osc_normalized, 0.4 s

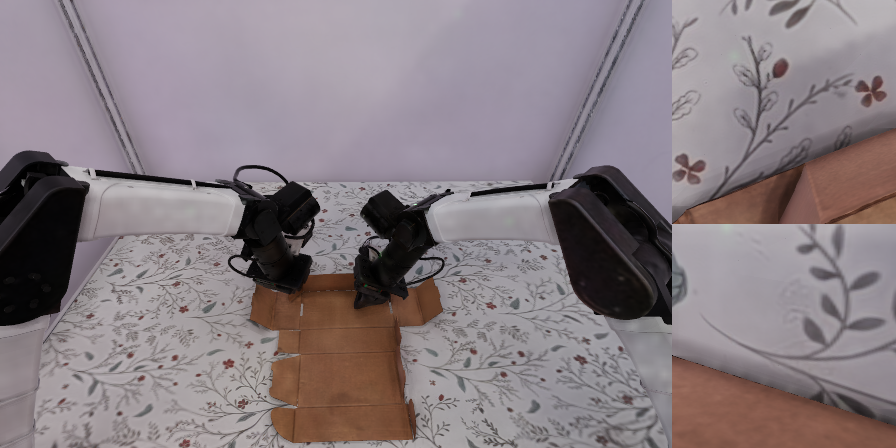R 340 -19 15, -5 49 -87, 3 -87 -49, 0. L 354 112 45, 25 -11 -96, -32 -95 3, 13. Camera -91 8 578, 77 2 -64, 2 -100 -2

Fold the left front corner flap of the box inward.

[0.000, 0.000, 0.000, 0.000, 0.000, 0.000, 1.00, -0.016, -0.046, -0.002, 0.008, -0.002, 0.357, 0.74]
